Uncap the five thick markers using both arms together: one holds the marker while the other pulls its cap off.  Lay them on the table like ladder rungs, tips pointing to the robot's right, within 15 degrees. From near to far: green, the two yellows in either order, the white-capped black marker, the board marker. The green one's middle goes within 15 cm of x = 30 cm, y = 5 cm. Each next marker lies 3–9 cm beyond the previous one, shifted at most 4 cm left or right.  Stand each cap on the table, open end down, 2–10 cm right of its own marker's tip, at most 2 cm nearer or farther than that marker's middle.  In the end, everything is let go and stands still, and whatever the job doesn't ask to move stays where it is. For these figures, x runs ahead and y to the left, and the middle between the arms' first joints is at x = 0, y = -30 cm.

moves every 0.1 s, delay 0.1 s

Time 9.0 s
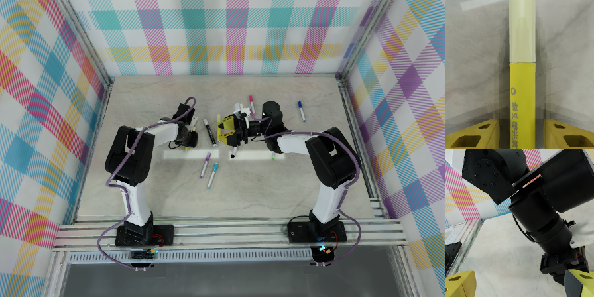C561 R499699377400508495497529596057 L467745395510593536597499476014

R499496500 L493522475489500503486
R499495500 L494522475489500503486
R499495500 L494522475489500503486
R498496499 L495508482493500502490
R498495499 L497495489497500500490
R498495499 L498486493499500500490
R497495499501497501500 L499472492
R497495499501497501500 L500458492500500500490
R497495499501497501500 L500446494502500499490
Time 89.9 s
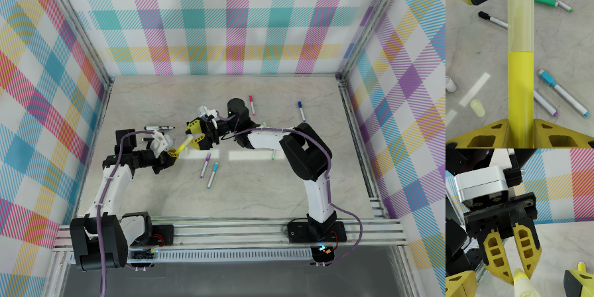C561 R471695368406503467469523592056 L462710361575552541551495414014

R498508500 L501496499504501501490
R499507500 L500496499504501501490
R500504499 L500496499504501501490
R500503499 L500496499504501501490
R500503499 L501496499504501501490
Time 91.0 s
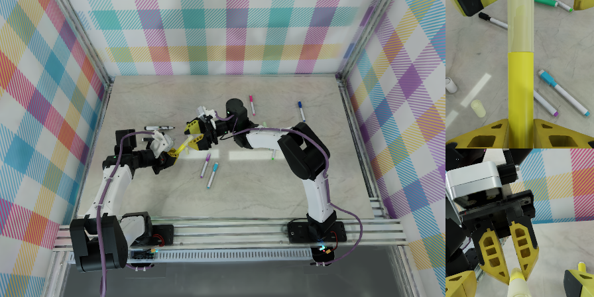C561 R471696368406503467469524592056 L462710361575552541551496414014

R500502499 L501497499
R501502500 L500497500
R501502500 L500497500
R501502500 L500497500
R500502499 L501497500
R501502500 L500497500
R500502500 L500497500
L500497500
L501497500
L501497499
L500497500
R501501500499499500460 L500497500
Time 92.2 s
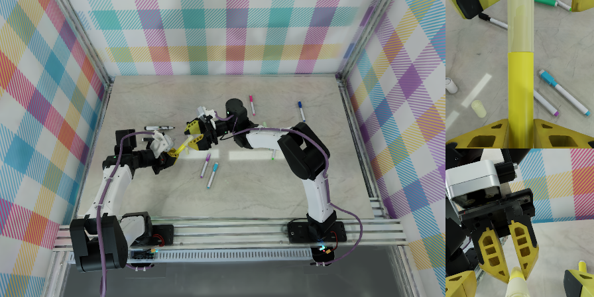C561 R471697368406504467469525592056 L462710361575552541550496414014

R501501499500499500460 L500497500
R501500499500499500463 L501497499
R501499500500500500483 L501497499
R500499501500501500488 L501497499
R501499501500501500488 L501497499
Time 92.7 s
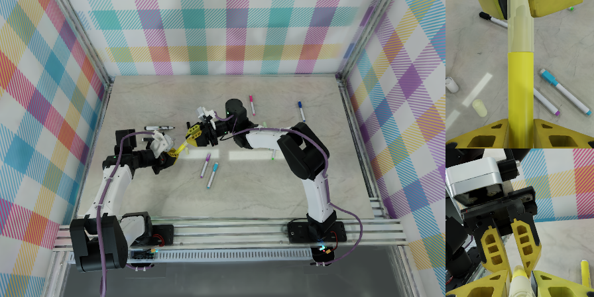C561 R471697368406504466468526591014 L462710361574553542551497414014

R501499501500501500488 L501497499
R502492506502502502490 L498504496498499501490
R504486510504503504490 L495512493494497502490
R507476516507505506490 L492522487489495505490
R509467519510506509490 L489532482484493507490
R513457525513508512490 L485542475479491509490
R516446531517510515490 L482550469474490511490
R514441533518513515490 L482554465469490511490
R509438526517513515490 L487547464470493509490
R494462510510511507490 L489525480481498508490
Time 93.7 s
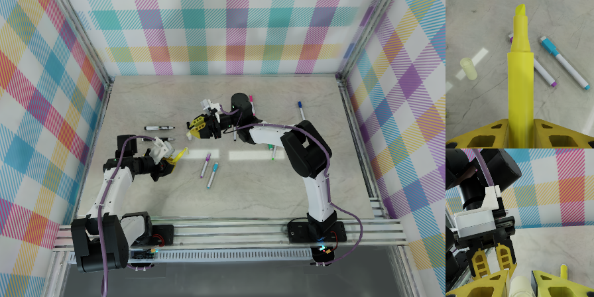C561 R474691376404501474474518595014 L457722354565568535558485420014

R483483504504511500490 L489511491489501508490
R480494503502511497490 L489503498494502507490
R476506504499513492490 L485498505497506509490
R474516507498517487490 L482499507499509512490
R475525509498519483490 L480502507498513514490
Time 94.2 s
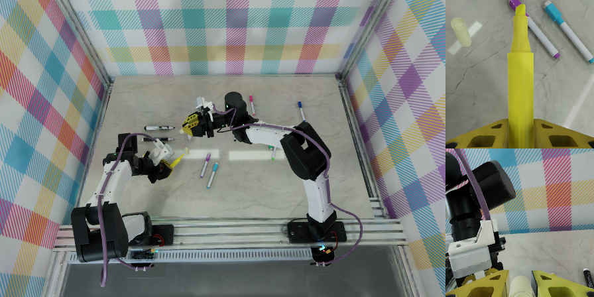C561 R466692376402506482484520597014 L453724355559576528557486419014

R476532507498519480490 L480504504498515514490
R482539506499518478490 L479505502497516514490
R487543506500518476490 L478506501496517513490
R494547504502517474490 L478506499495518513490
R498549502503515473490 L478506498495518512490
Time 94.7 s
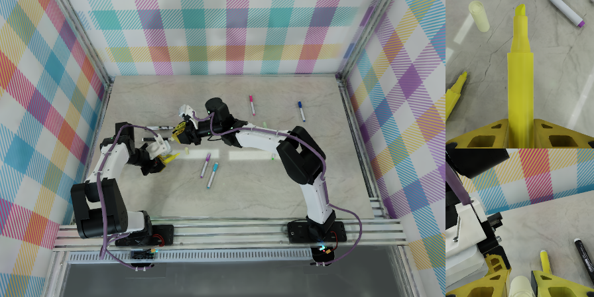C561 R457702374404528496504526597014 L446726359551584520545494411014

R503548499505513473490 L479506496494519511490
R507546498506511473490 L479507494493519510490
R512544496507510472490 L479508494492520509490
R515541496508508472490 L479509492491520508490
R519539495509507472490 L479510491491521507490
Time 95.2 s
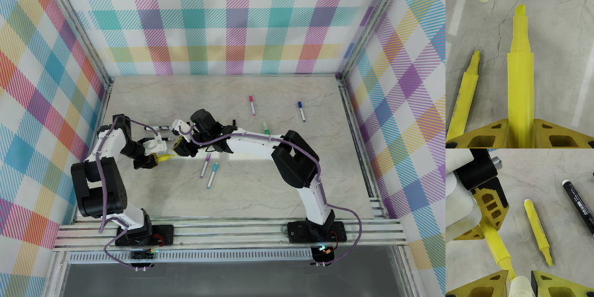C561 R457719370419558507523520595014 L439729363542590508525497403014

R522537494510505472490 L480511489490521506490
R524540495511504475490 L483517489491518505490
R524542497511503477490 L486523489493515504490
R519542501509503484490 L492525488494510503490
R515543504506502489490 L495526490495506502490
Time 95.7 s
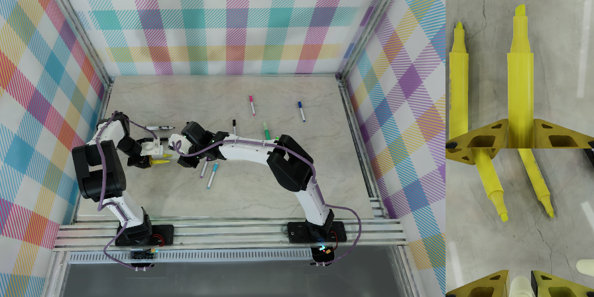C561 R462732365440578515529505596014 L432736364535594496503494400014

R513538504504502493490 L498525489495503501490
R510532505504501496490 L498523489495502500490
R506522506505501499490 L499519490495501500490
R502515507505501501490 L499516491495501500490
R504516506504501500490 L499514490495501500490
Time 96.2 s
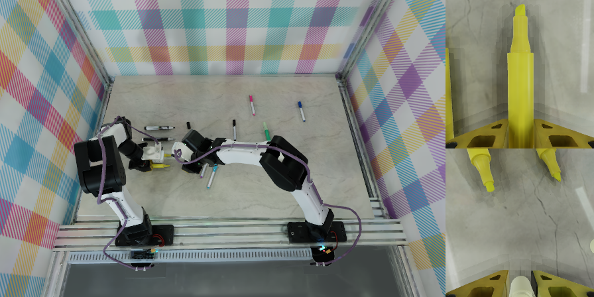C561 R464741364444582515530503595014 L432743364534594495501495400014

R507519504503501498490 L499514489495500500490
R511523502502501496490 L499513487494500500490
R514526500501501494490 L499514486493500501490
R515526500501501494524 L499511487493500501519
R515526500501501494524 L499509487493500500519
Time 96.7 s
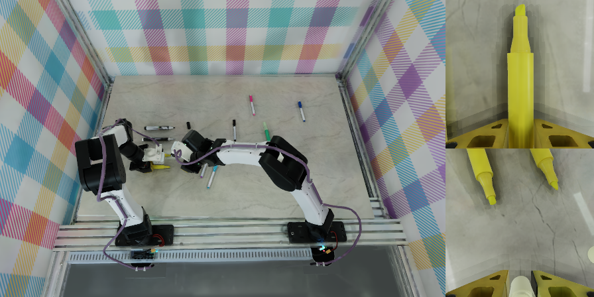C561 R464742365443580516530502595016 L431745364534594496500495400015

R514525500501501494518 L499509487493500500516
R511517502502501496500 L498509490494500501500
R508510503502501497500 L498509490494500501500
R508509503502501497500 L498509490494500501500
R507495503503501499500 L497491493496500501500
R507482504504501501500 L495473495497500500500
R509477504504501501500 L494459495
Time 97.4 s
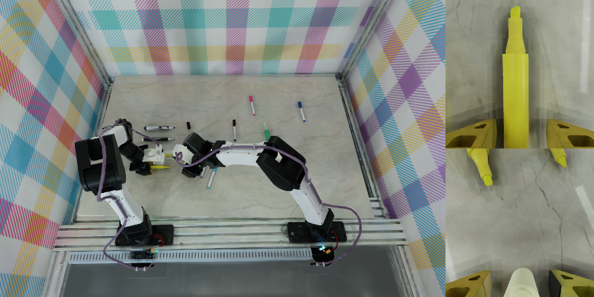C561 R465746364446583515530503595036 L431744363534594494500494400032

R512472504503501501500 L494447493
R514466504503501501500 L496444487496500500500
R512467504504501501500 L499459481493501499500
R510458506504501503500 L508468487488497500500
R509451508505501504500 L515473496485492502500
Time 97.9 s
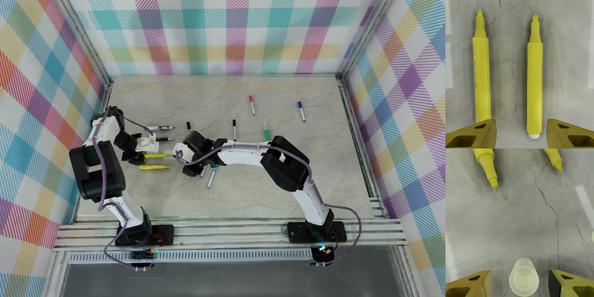C561 R467741363446583515530503595036 L429728367533594499501499400032

R509446508505501503520 L518477511488488505509
R508441509505501504520 L521487520490484507509
R507441510505501504511 L517496520490482507500
R515449505502501504500 L518499521491479508500
R522458499500501503500 L520498525494478508500
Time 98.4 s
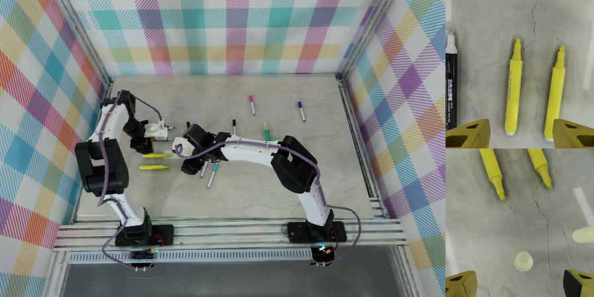C561 R468730363445582515530502595056 L436721377527596500512497401040

R525465495498501503500 L521498525495479508500
R526466491498500505500 L524499527497478508500
R528469488497500505500 L525500529499477507500
R528470487496500506500 L526500528500477507500
R526467488497500508500 L528500528501477505500
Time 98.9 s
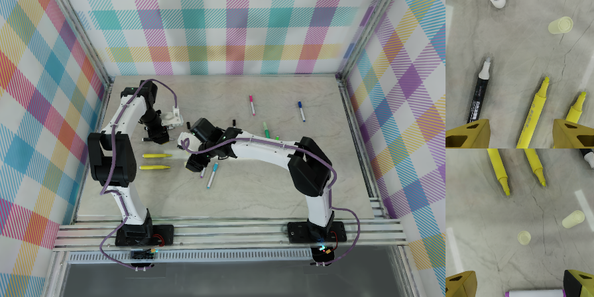C561 R474720361443581514530504595056 L448720387519598505532498405040

R525466488497500509500 L530500529502477505500
R524466487498500510500 L532500528503476504500
R517473491498500509500 L521501520502482503500
R517475491498500509500 L522501519503482502500
R518475491499500510500 L525500520503481502500
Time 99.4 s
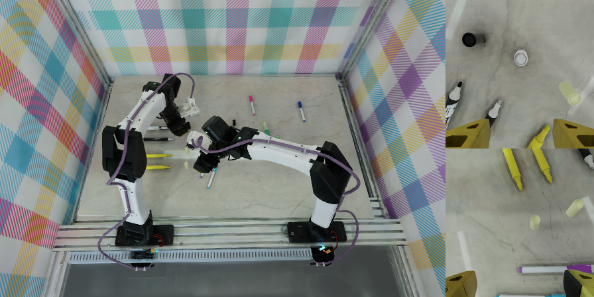C561 R481711355437577511528509596056 L462719395515598512552502415040

R522473489499500511500 L532500525505479502500
R516472492500501511500 L528501519504484501500
R515470492500500512500 L529501517504483500500
R517474490500500512500 L529500517505482499500
R522477487499500512500 L536499521507480499500
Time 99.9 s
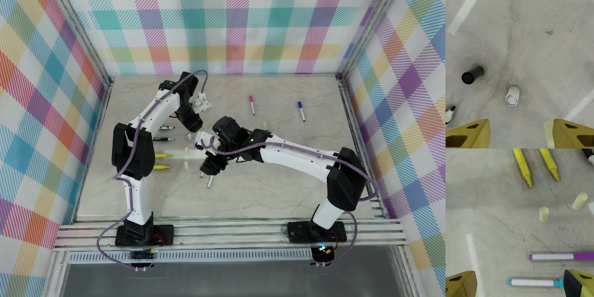C561 R487706351433574509526513596056 L475718400514597519567505426040

R517478490499500511500 L530501517506484499500
R516477490500500512500 L532501516505484498500
R517479489500499512500 L533500516506482497500
R523481485499499511500 L539499518507481496500
R517480489500499511500 L533500514506484497500
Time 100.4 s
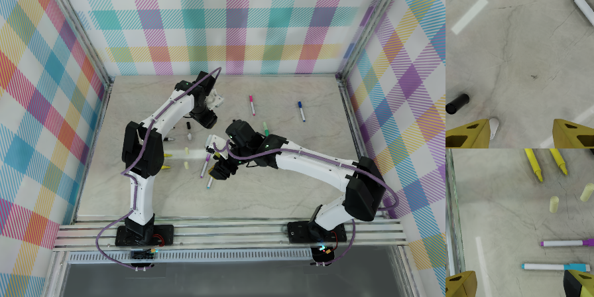C561 R494703345429570506525516595056 L488718402514596526577506436040

R517481488500499511500 L534500512506484496500
R519486486499499511500 L534501512506483495500
R523488483499499511500 L540500513507482494500
R518487487499499511500 L534501511506485495500
R516486487500499511500 L536500509506485494500
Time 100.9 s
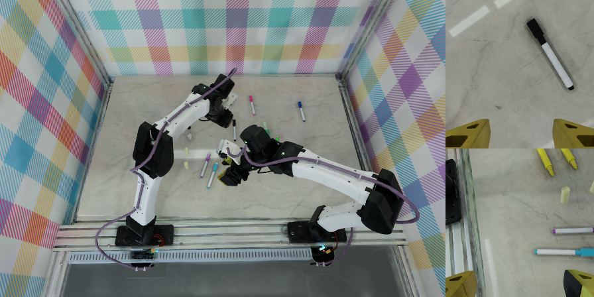C561 R501701339424565504522520595056 L503718402517593532585502448040

R517489486500499512500 L536500508507483493500
R521492482499498511500 L542500509507482492500
R517491486500499511500 L535501508507485494500
R515491486500498511500 L536501507506485493500
R517495485500498511500 L536501506506484492500
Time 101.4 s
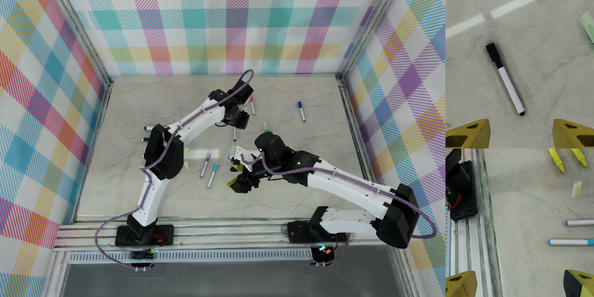C561 R508700332419559501518523596056 L519718400521590538592495461040

R520498482499498511500 L542501505507483490500
R516496486500498510500 L535501505506486491500
R513495487500498511500 L536504502505486491500
R512498488500498510500 L536504503505484490500
R513501487500498510500 L537504504506484489500
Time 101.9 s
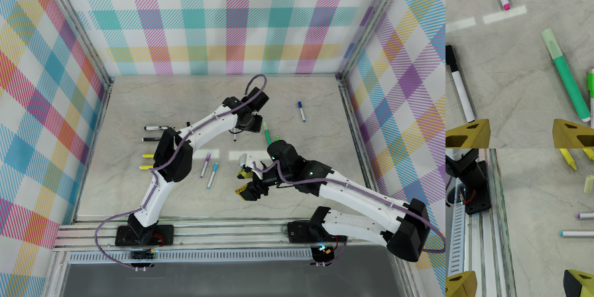C561 R514701327416554498515526595056 L531719397525587543595487472040

R511499489500498509500 L535505502506486490500
R509498490501498509500 L526509503505488493500
R508498492501499509500 L518511506504490495500
R507500492501499508500 L512513508504491496500
R506499494501499508500 L510513508504492497500
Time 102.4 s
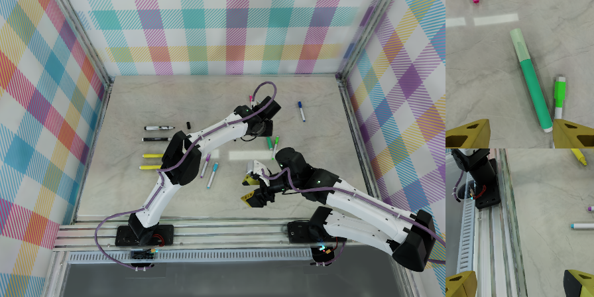C561 R518703322414551496512528595056 L541722394528584546596478482040

R504498496501499507500 L509514505503493499500
R504498496501499507500 L508518503502494500500
R503497497501500507500 L505519502502495501500
R502497499502501506500 L505512502501497500500
R500497502502501505500 L504506502500499499500
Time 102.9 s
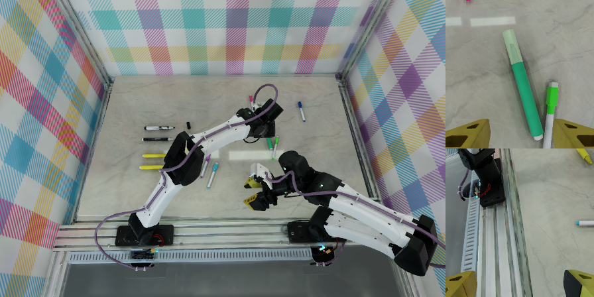C561 R519704320413549495510529595056 L544724394530583547596474485040

R499498504502502504500 L504503501499500498500
R499498503502501503500 L504503501
R499498503502501503500 L504503501
R500498503503501504500 L503503502
R500496503503501504500 L502503503
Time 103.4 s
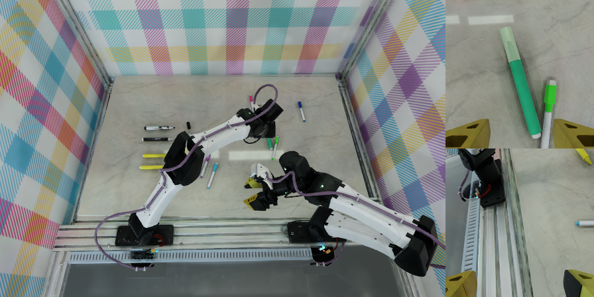C561 R519704320413548495510529595056 L544724394531583546595473485040

R500497503503501504500 L502503503
R500498503502501504500 L502503503
R500497503502502504500 L502503503
R500498503502501504500 L502503503
R499498503502501503500 L502503502
R499498503502501504500 L503503502
R500497503503501504500 L502503502
R500497503503501504500 L502503502
R500497503503501504500 L502503502
R500498503502501504500 L502503502
R500498503502501504500 L502503502
R500498503502501503500 L502503502
R500498503503501504500 L502503501
R500497503503501504500 L502503502
R500497503503501504500 L502501502
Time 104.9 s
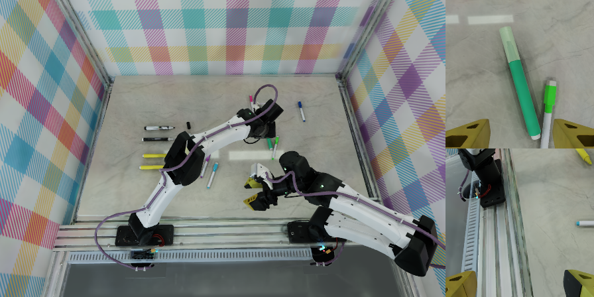C561 R519704320413548495510529595056 L545724394531583546595473485040

R499498503502501503500 L502500502
R499498503502502503500 L502499501
R500498503502502504500 L502498501
R500497503503502504500 L502498502
R500498504503502504500 L501498502
R500498503503501503500 L501498502
R500498504503501503500 L503503500499495500500
R499498503503501504500 L505508499498491501500
R500498503503501504500 L506517499496484502500
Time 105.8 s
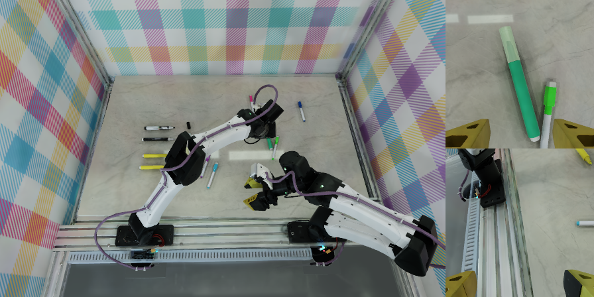C561 R519704320413548495510529595056 L546725395531583547595472487040

R500497503503501504500 L505526496495479504500
R500498503502501503500 L502533501496479505500
R500498503502501503500 L498535507497480505500
R500498503503501504500 L493530513499486504500
R500497503503501504500 L490522517500491504500
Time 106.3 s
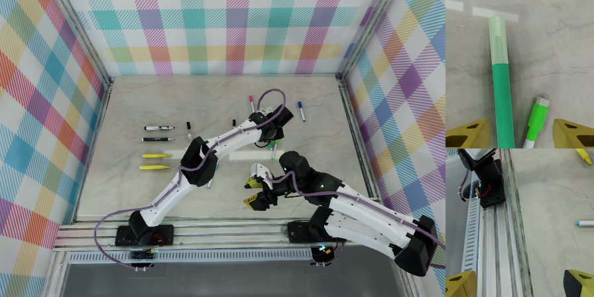C561 R519704320413548495510529595056 L553736397524584548595468508040

R500497503503501504500 L489514513501494504500
R499498503502501503500 L491508512502496503500
R500498503502501503500 L489508509501497504500
R500498503503501504500 L491510508501498504500
R500497503503501504500 L492513506500498504500
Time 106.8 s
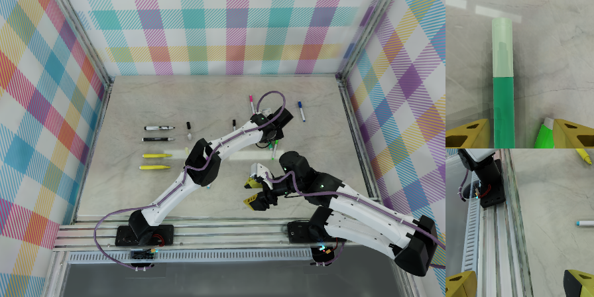C561 R519704320413548495510529595056 L553740400523585548594468511040

R500497503503501504500 L491514503499498505500
R500498503502501504500 L490513501498498505500
R500498503503501504500 L489513499498499506500
R500498503502501503500 L486514496497499507500
R499498503502501503500 L485518494496499508500
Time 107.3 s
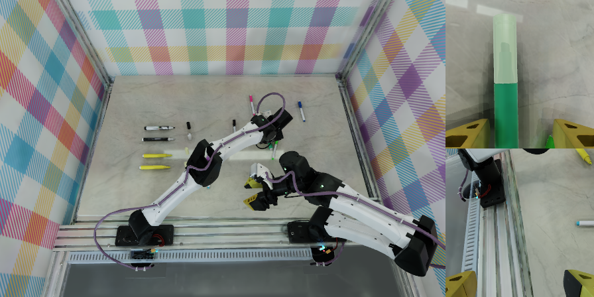C561 R519704320413548495510529595056 L553743400522585548594469511040

R500498503502501504500 L483522493494499508500
R500497503503501504500 L481526491493499509500
R500496503503501504500 L480530489492499510500
R500498503503501504500 L479533487491500511500
R500498503503501504500 L479533488492500511460
R500498503503501504500 L479532488492500511460
R499498503502501503500 L481530489492499510483
R499498503502501503500 L481529489493500510487
R500499503502501503500 L481529489493500510487
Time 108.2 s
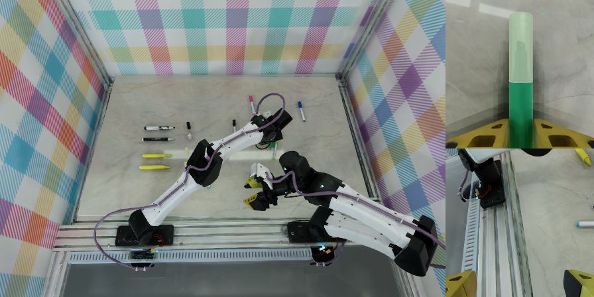C561 R519704320412548495510529595056 L553744400521586547595470512014

R500499503502501503500 L481529489493500510487
R500499503502501503500 L485515494496499507490
R500499503502501503500 L489501498499499504490
R500499503502501503500 L493488503502498502490
R500499503502501503500 L493488503502498502490
R501499502502501503500 L490475496501498503490
R501499502502501503500 L487462489500498504490
R501499502502501504500 L484451484500498505490
R500498503502501504500 L474443479497499508490
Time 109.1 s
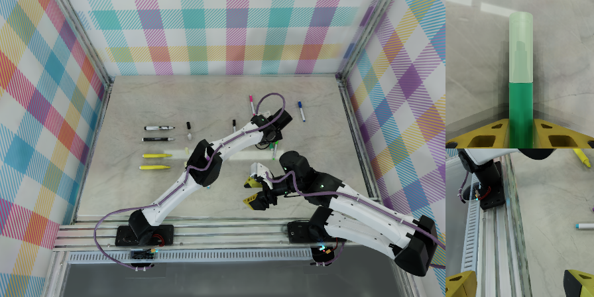C561 R519703321412547495510528595056 L551744399519587545595473513014

R500498503502501504500 L470437474496500510490
R500497503502501504500 L469437473496501510490
R500497503501501504500 L464441484495505506490
R499496503501501504500 L459446495495509502490
R499497502501501503500 L466457499496509500490
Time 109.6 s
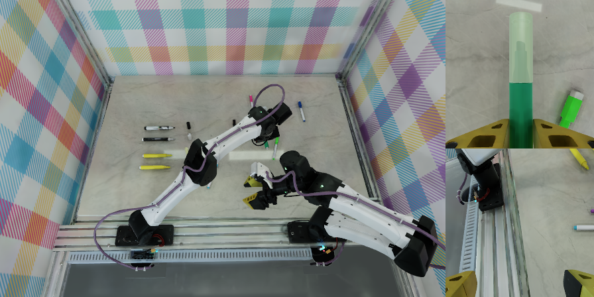C561 R519703321412547496511527596056 L543730393514591539597481511014

R499497502501500503500 L463459506497512496490
R498496502501500503500 L465459507498516493490
R498496502501500503500 L473462502498517492490
R498494503501500504500 L476454504502520488490
R497493503501500504500 L476452503505522485490
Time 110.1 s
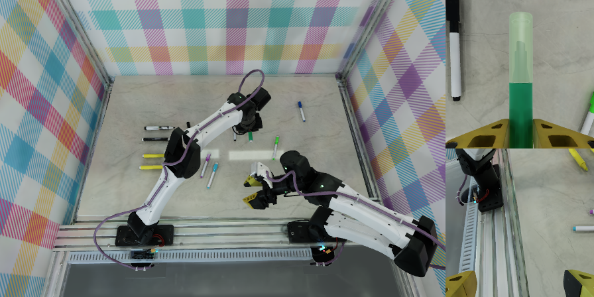C561 R519703322412546497511527596056 L529724397520593530598478504014

R497492503501500504500 L481459498505519488490
R497491503501500505500 L479457500508520486490
R496489503501500505500 L478457499511523484490
R489482511501499508500 L471459491512525483490
R481474518500498510500 L469454492516525481490
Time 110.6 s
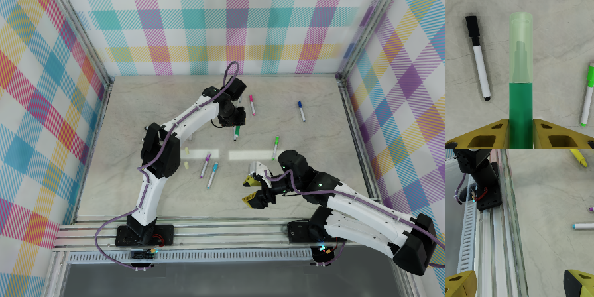C561 R518704322412547496511529595056 L517717398538589524593465485014

R474464527500498514500 L472453491520525481490
R471458531501496517500 L477455488522525482490
R478462522502496516500 L489462488519521486490
R480460523504495518500 L489465486520520487490
R479460525504494518500 L486467483521520487490
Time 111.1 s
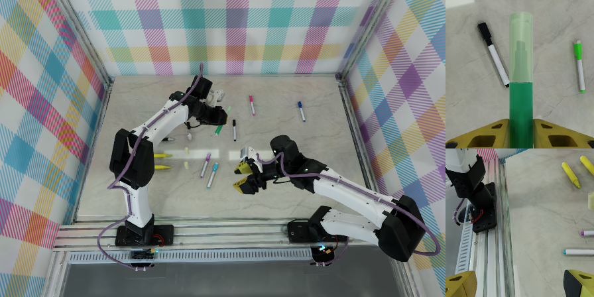C561 R510699333408539493507534594056 L503709396559577526578454459014

R482466523503496515500 L487471482518517489490
R483468526504495515500 L484469482521516488490
R483468529504494516500 L485468480524517488490
R486471527504495514500 L488473479520515490490
R487475529504494514500 L486472479522515490490
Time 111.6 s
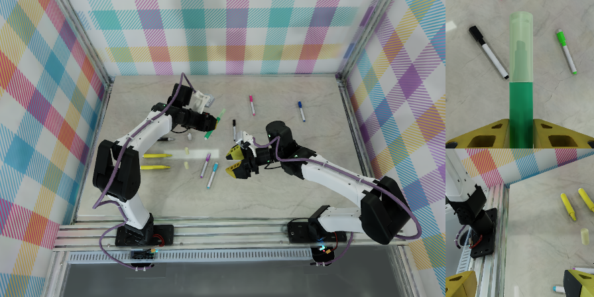C561 R504694346404528491501535594056 L493707389570566527566453441014

R489475530505493515500 L486473477525516490490
R491477527505494513500 L488477477521514491490
R493482530506494513500 L488477475524515491490
R494484531506492513500 L489477472526516491490
R496485527506493512500 L491481473523514493490
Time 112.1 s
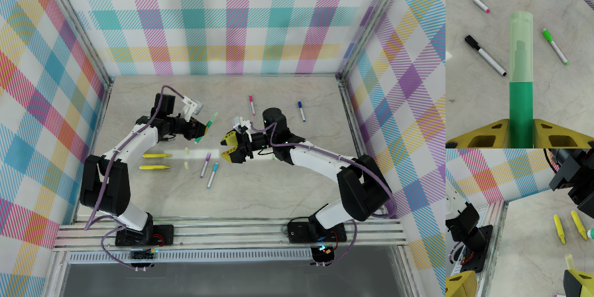C561 R500692357403519487494534594056 L487705383578555529556460427014

R499492529506493511500 L491481472524513493490
R500494529507492511500 L491481470527514493490
R500493526507493510500 L492485472523512494490
R501501527507493509500 L493485473523512494490
R501505526507492510500 L494485473524512495490
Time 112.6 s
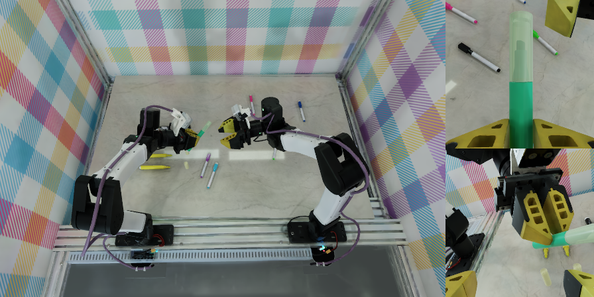C561 R499695371402509481485530594056 L480704374585542531545474414014

R501503521507493508500 L495488475520510495490
R488499508505496506500 L496488475520510496490
R474490494505498504500 L498489476520510496490
R475486493506499504500 L499491479516508497490
R471491493504501503500 L500494487511505499490
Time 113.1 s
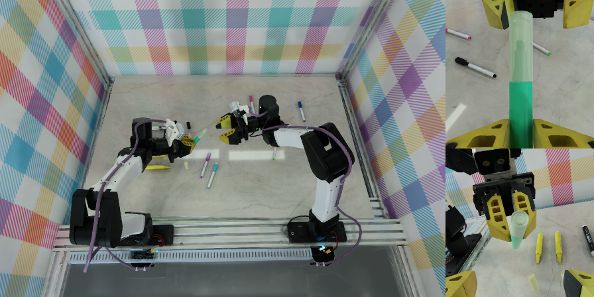C561 R496698375403505476478526594056 L477705368588534532538486409014

R473496498502503502500 L501496494507503500490
R473497502501505501500 L500499496504501501490
R481496504501505501500 L500500495503501501490
R483495503501504501500 L500500495
R485495504501504501500 L500500495
